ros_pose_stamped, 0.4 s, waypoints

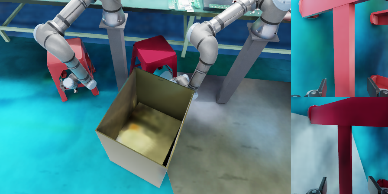R -58 134 179, 48 29 -83, 72 41 56, 66. L -113 880 175, 53 22 -82, 77 28 57, 66. Camera -1091 153 1555, 56 5 -83, 11 -99 1
right_pose: {position: {x: -0.0575, y: 0.1342, z: 0.1786}, orientation: {x: 0.480, y: 0.826, z: 0.258, w: 0.142}}
right_gripper: {position: 0.0660}
left_pose: {position: {x: -0.1134, y: 0.8802, z: 0.1750}, orientation: {x: 0.543, y: 0.784, z: 0.254, w: 0.163}}
left_gripper: {position: 0.0663}

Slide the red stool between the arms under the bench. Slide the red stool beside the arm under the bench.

right_pose: {position: {x: -0.0335, y: 0.1576, z: 0.1358}, orientation: {x: 0.481, y: 0.825, z: 0.261, w: 0.145}}
right_gripper: {position: 0.0666}
left_pose: {position: {x: -0.1026, y: 0.8868, z: 0.1573}, orientation: {x: 0.547, y: 0.783, z: 0.247, w: 0.160}}
left_gripper: {position: 0.0666}
